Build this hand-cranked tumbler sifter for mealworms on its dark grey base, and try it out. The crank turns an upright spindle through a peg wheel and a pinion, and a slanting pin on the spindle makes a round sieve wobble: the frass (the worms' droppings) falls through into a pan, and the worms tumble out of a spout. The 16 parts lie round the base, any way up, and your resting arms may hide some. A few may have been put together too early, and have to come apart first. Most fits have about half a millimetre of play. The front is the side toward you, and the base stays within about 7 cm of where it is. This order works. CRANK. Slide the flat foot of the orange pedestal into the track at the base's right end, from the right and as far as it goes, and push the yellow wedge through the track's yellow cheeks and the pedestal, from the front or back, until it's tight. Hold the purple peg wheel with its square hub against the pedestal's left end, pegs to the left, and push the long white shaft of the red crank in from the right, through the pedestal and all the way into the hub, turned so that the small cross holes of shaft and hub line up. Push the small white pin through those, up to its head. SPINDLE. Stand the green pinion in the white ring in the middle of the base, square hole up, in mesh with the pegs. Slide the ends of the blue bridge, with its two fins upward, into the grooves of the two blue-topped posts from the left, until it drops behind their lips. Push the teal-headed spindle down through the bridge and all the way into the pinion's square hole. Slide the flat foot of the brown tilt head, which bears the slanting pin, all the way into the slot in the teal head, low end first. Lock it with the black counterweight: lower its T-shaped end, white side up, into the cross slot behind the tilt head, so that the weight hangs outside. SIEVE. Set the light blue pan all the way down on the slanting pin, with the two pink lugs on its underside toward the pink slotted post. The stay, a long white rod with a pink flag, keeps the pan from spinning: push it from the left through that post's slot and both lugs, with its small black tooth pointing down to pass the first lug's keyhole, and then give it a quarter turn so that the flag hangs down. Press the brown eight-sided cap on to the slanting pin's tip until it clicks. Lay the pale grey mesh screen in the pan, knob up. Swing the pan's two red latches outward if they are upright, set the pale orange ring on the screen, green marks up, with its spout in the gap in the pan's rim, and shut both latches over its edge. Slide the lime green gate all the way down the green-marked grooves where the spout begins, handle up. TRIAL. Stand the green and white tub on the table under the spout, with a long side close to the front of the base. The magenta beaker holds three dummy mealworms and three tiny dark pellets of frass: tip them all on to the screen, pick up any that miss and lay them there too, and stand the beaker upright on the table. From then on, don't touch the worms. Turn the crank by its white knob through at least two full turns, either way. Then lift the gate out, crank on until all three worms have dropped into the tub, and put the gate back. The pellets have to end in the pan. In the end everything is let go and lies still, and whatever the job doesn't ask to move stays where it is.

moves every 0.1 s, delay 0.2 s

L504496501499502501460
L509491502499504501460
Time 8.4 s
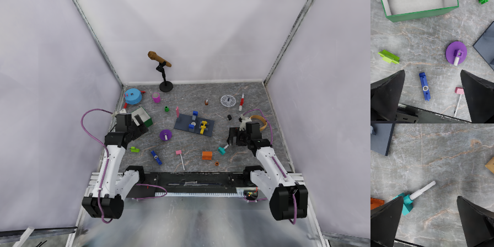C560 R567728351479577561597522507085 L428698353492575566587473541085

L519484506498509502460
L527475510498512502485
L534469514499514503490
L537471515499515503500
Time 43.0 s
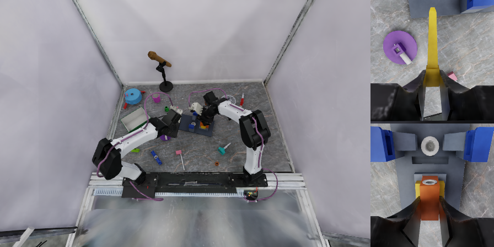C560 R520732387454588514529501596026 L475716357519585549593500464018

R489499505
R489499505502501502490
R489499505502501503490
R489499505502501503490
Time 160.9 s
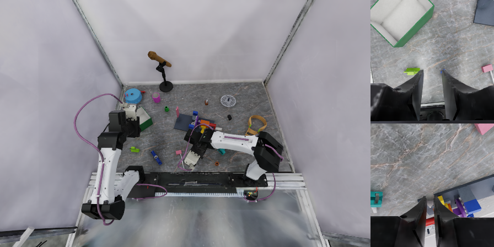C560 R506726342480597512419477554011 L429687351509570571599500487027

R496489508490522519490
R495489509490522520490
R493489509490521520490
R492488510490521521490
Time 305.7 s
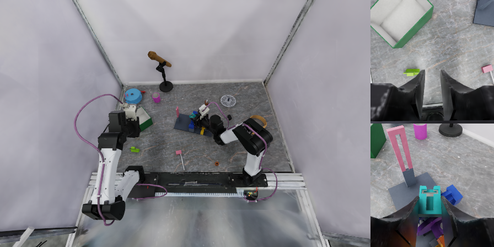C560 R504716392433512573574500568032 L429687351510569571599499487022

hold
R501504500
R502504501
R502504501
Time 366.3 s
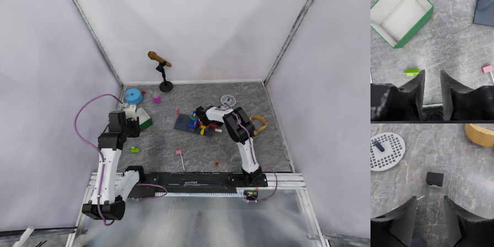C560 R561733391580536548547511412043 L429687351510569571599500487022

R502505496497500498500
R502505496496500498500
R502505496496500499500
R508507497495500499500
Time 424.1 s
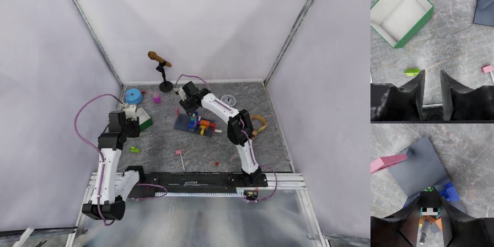C560 R499716399465586537572500570030 L429687351510569571599500487022

R499507494
R499507493
R499507493
R499507493
R499507494497499499490
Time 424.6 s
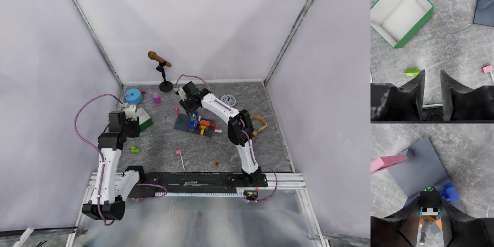C560 R498716399464586537572500570030 L429687351510569571599500487022

R499507494497499499490
R502508494497501499490
R504510495497503499490
R506511496497504499490
R509513496497506499490
R511514497497507498490
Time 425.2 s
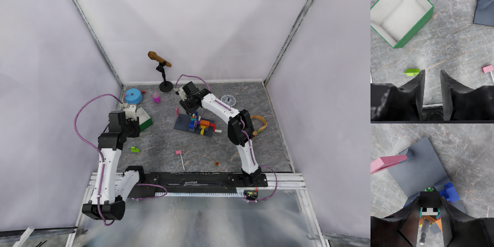C560 R499716399464585538572500569030 L429687351510569571599500487022

R512516497496507498490
R513518497496507497490
R515519497496508496490
R518521498495508496490
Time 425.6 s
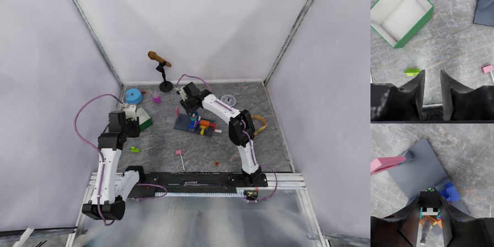C560 R499716399464584540575501566030 L429687351510569571599500487022

R518521497495507495490
R518524496495509494490
R519527495494510493490
R519530495494512493490
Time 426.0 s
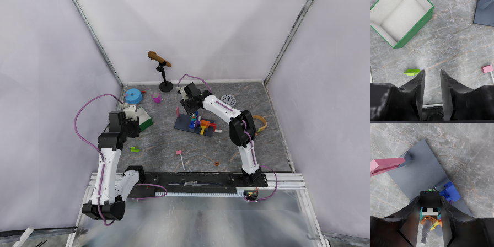C560 R499716399464583542578502562030 L429687351510569571599500487022

R520532494494512492490
R520535492493512491490
R520538491493512490490
R520539491492511490490
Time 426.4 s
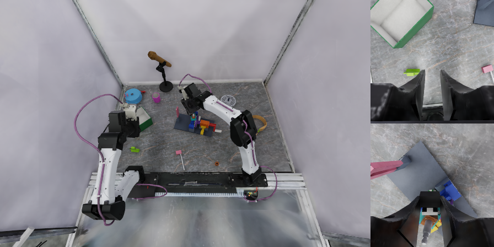C560 R500716399466582545583504556030 L429687351510569571599500487022

R520539490491517489490
R521539490490523488490
R521539490489528488490
R522538491488531487490
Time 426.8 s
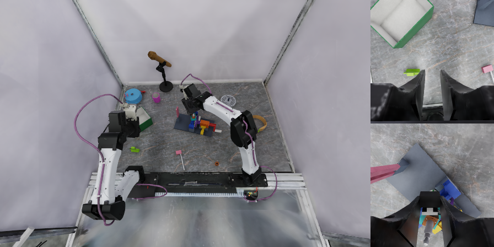C560 R501716399470582549588504547030 L429687351510569571599500487022

R522539490487533487490
R522538490487533487490
R520538489488523488490
R518538488489511490490
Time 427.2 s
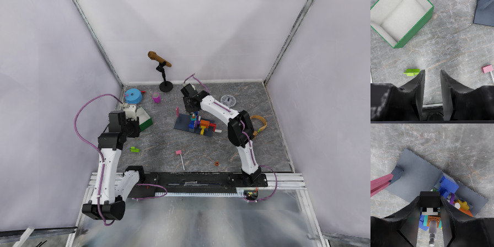C560 R503716399485584552598504522030 L429687351510569571599500487022

R516538488490501491490
R513538487490495491490
R512538486490494491490
R512538486489494491490
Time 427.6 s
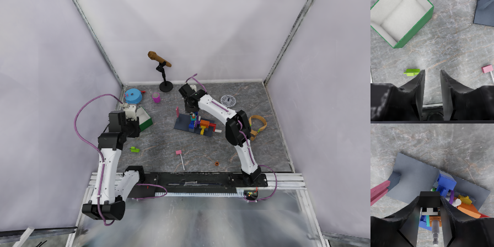C560 R504716399492585553599503510030 L429687351510569571599500487022

R511535486490496491490
R510532487490498492490
R509530488491499493490
R508527489492499493490
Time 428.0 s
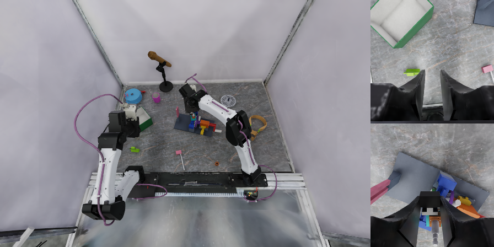C560 R504716399491584553599503512030 L429687351510569571599500487022

R507524490493500494490
R508524490493500494490
R508524490493500494490
R509525491492500494490
R509525491492500494490
R509524491493500494490
R508524490493500494490
R508525490492500494490
R508524490493500494490
R508524490493500494490
R511525490492500493490
R515525491492500493490
R516525491492500493490
R514528489491500492490
R515531488490500491490
R515534487489500491490
R515536487488500490490
R515539486488500489490
R515541486487500489490
R515544485486500488490
R515545485486500488490
R515545485485500487490
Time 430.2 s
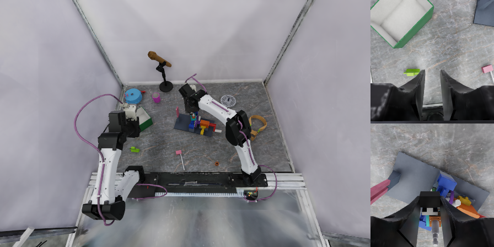C560 R504716399492585552599502512030 L429687351510569571599500487022

R515545485485500486490
R514544486484500485490
R515545485484500485490
R515544485485500486490
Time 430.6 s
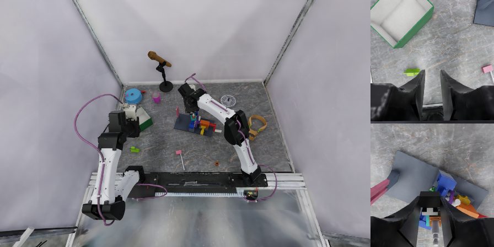C560 R504716399493586550599500512030 L429687351510569571599500487022

R516544485487500487490
R517544485490500490490
R519543485492500493490
R520544484494500495490
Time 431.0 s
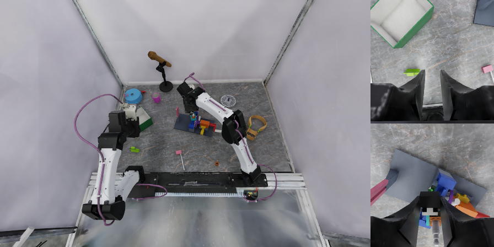C560 R504716399495588548599498512030 L429687351510569571599500487022

R519543484495500496490
R518544484492500494490
R519544484490500493490
R517542485488500491490
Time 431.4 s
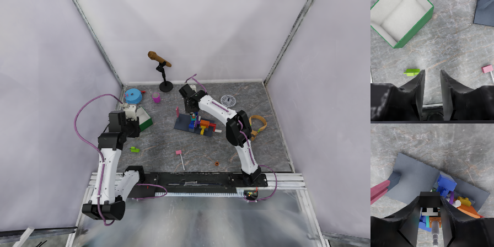C560 R504716399491583554599503512030 L429687351510569571599500487022

R517540485488500491490
R515537486488500491490
R514534487488500491490
R513532488488499491490
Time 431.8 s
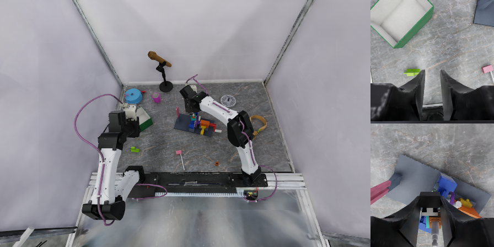C560 R504716399490582556599504512030 L429687351510569571599500487022

R512529489489499491490
R511528490489499491490
R512528489490500492490
R512528489490500492490
R512528489490500492490
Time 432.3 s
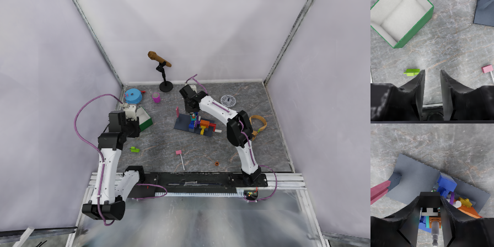C560 R504716399491583555599503512030 L429687351510569571599500487022

R512528489490499492490
R512528489490499493490
R512527490491499493490
R511527490491500493490
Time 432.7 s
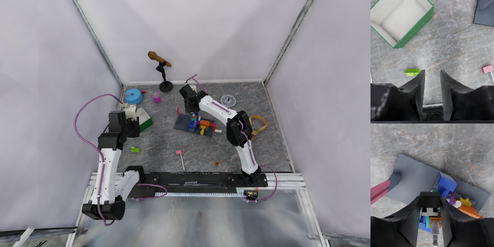C560 R504716399491583554599503512030 L429687351510569571599500487022

R512528489490500493490
R513527488493499492490
R514527488496499492490
R515530486495499491490
R515533486494499490490
R516536487492499489490
R518539485490499488490
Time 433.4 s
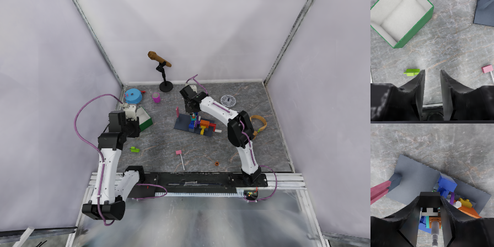C560 R504716399490582556599504512030 L429687351510569571599500487022

R518542483489498487490
R517545482488498486490
R518547481488498486490
R519550480487498485490
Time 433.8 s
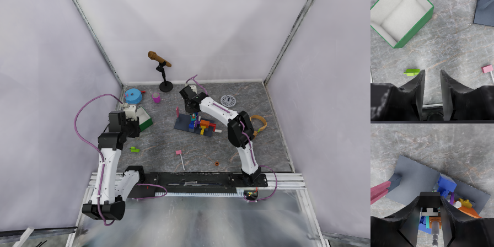C560 R504716399490581557599503512030 L429687351510569571599500487022

R520551480487498485490
R519551480487498484490
R518551480487498483490
R518550480488498482490
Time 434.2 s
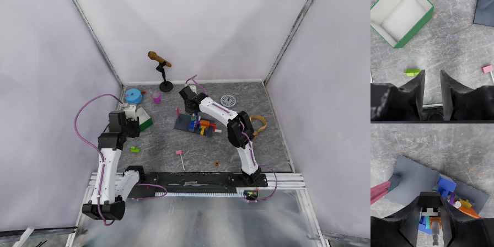C560 R504716399491581558599502512030 L429687351510569571599500487022

R517550482488498481490
R519549483488498482490
R521549484487498483490
R500500500500500500490
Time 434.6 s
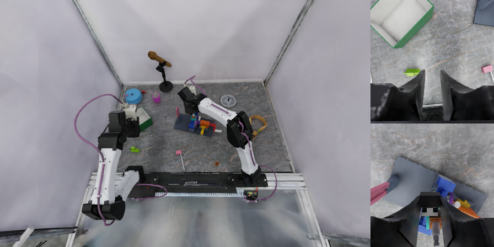C560 R504716399494580560599498512030 L429687351510569571599500487022

R500500500
R500502498
R501503498
R502506497
R504508496498500499490
R505511495
R507513494497500498490
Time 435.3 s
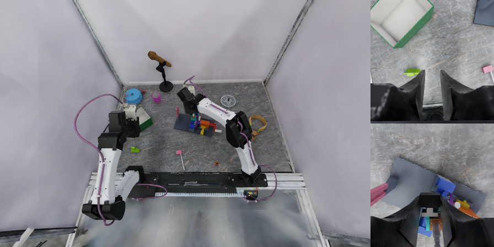C560 R504716399496580560599497511030 L429687351510569571599500487022

R508515493496500498490
R510518493495500497490
R511520492495500497490
R512523491494500496490
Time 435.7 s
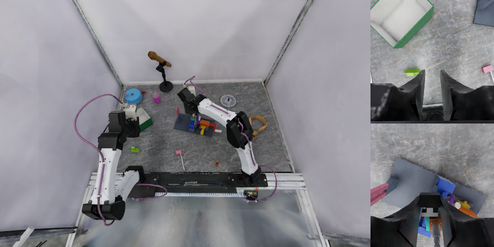C560 R504716399495579562599498511030 L429687351510569571599500487022

R514525490493500496490
R515528489492500495490
R517530488491500495490
R517531488491500494490
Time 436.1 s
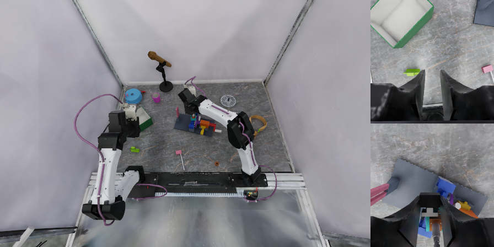C560 R504716399493577563599499511030 L429687351510569571599500487022

R518534487490500493490
R519537486489500493490
R520540485488500493490
R520542484487500492490
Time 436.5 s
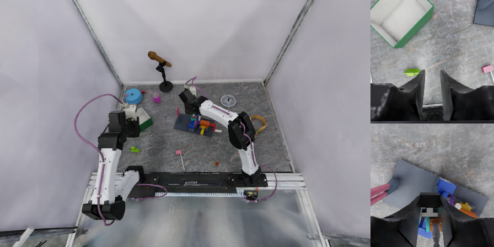C560 R504716399492576564599500511030 L429687351510569571599500487022

R521545483486500492490
R522547482485500491490
R523550481484501491490
R523552480484501490490
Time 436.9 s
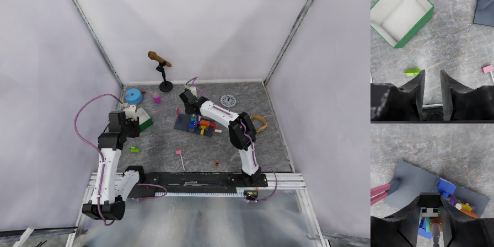C560 R504716399491575565599502511030 L429687351510569571599500487022

R524555479483501490490
R524555479483501490490
R524555479483501492490
R525555479484502493490
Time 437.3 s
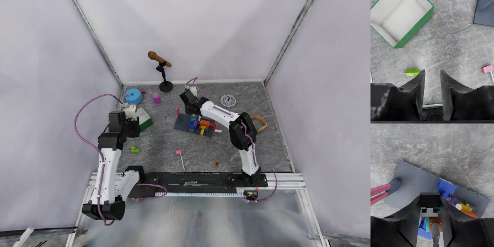C560 R504716399491575565599503511030 L429687351510569571599500487022

R526555479484502494490
R526556478484502494490
R525556478483501492490
R524556477482501490490
